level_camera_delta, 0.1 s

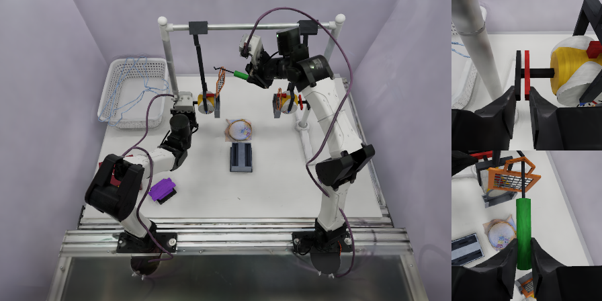R 77 605 615, -70 52 49, 36 -33 87, 17. L -139 771 623, -1 7 100, 100 -1 1, 17. Camera 956, 0 87 50, 100 0 0

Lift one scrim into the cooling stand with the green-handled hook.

R503498499501499500483 L500500500500500500483
